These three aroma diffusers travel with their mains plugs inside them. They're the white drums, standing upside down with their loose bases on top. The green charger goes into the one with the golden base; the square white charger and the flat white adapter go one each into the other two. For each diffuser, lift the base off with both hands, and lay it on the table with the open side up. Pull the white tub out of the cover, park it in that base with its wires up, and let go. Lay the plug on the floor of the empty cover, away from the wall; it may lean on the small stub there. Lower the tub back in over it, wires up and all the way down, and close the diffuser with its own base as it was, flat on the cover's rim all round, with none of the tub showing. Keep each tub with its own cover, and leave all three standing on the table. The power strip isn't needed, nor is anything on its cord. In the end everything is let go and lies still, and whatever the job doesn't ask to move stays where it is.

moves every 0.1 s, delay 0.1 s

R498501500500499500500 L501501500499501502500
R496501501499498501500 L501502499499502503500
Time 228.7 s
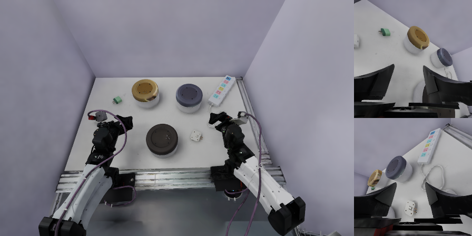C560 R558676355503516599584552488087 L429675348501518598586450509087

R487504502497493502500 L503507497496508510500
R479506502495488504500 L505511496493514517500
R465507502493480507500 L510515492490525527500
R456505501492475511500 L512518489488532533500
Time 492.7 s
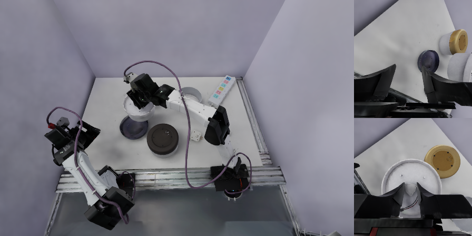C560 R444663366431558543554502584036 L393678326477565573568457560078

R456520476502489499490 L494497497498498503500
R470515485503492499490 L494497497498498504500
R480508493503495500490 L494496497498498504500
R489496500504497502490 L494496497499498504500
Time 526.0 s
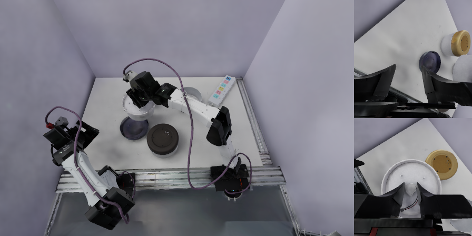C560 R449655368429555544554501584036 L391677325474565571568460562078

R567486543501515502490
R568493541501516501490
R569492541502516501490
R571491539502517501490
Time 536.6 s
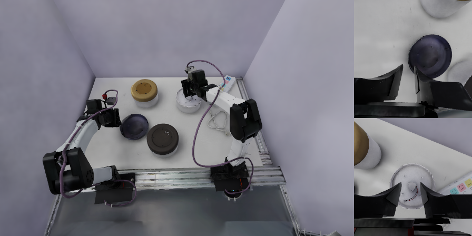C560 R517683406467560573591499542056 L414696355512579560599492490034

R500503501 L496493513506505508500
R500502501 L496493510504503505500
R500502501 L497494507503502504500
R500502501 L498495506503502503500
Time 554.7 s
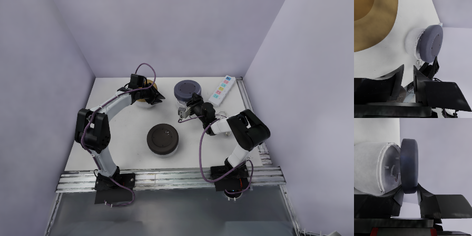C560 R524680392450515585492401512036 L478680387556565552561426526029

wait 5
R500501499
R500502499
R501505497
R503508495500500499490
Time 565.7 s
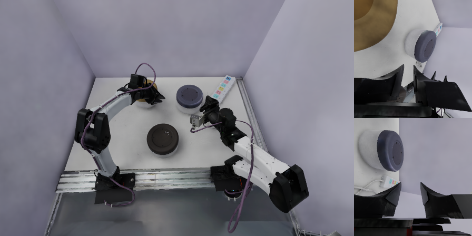C560 R538661368452521585488402517058 L478680386556564552561425526029

R502503499
R502502499
R502502499
hold
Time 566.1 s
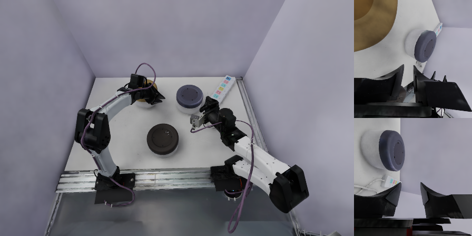C560 R538662368452522585487402518058 L478680386556564552561425526029

hold
hold
hold
hold
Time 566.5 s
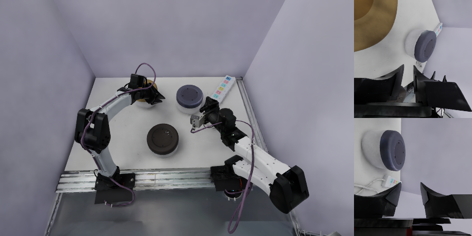C560 R538662368452523585487403519058 L478680386556564552561425526029

hold
L498497499
L496494498501500501500
L487481491506499503500
L478469484509499505500
L463459474514498509510
L453454469518497513510
L441461466519494516513
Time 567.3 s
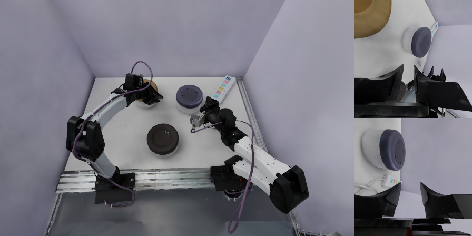C560 R539662368452523585487403519058 L475670380556560558562424519035

L436470465518492519506
L435477466518491521511
L436481466517490522507
L437486469516489523510
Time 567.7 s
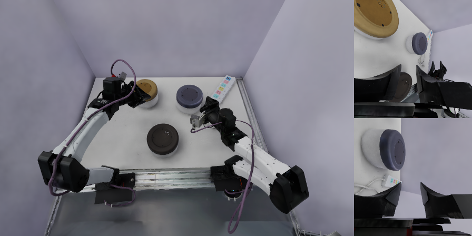C560 R539662368452523585487403519058 L458654367544551574570429506048

L439489472514488523506
L447496479511489521507
L454503484507489519500
L466509492502492515500
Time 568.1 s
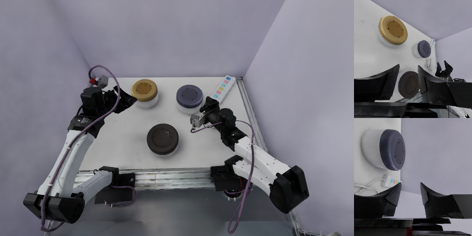C560 R539662368452523585487403519058 L444645356529540587580440500057

L475512497499493511500
L483513502497495508500
L488514504496496506500
L490513504496497506500
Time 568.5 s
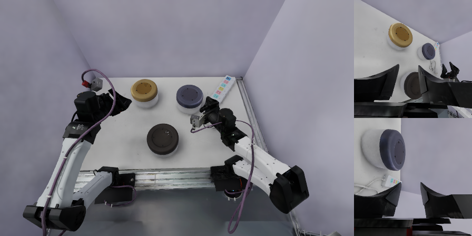C560 R539662368452523585487403519058 L439645354523539589584446502058

L490512504496497505500
L491512504496497505500
L491511504497497504500
L492510504497497504500
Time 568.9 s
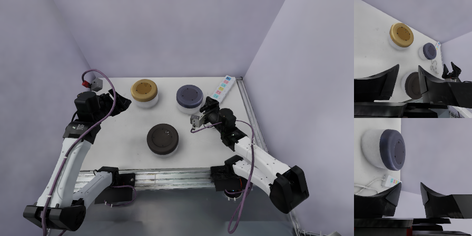C560 R539662368452523585487403519058 L438645354522540589585448503058

L494508503498498503500
L497505501
L499502500
hold
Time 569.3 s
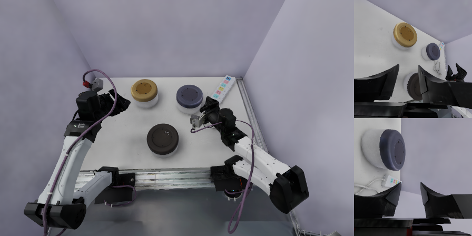C560 R539662368452523585487403519058 L436648355518542589587451506058

hold
hold
hold
hold
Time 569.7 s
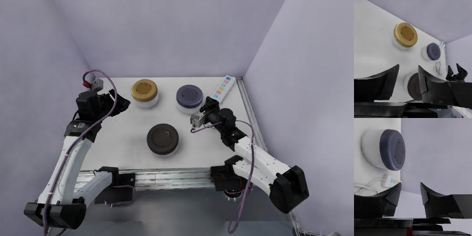C560 R539662368452523585487403519058 L436648355518543589587451506058

hold
hold
hold
hold
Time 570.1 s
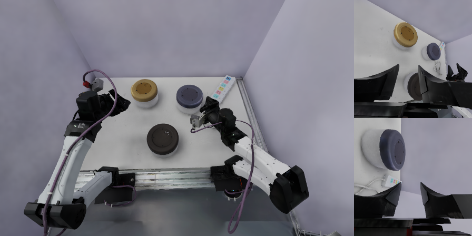C560 R539662368452523585487403519058 L436648355518543589587451506058

hold
hold
hold
hold
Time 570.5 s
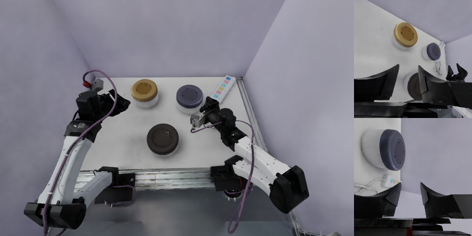C560 R539662368452523585487403519058 L436648355518543589587451506058

done
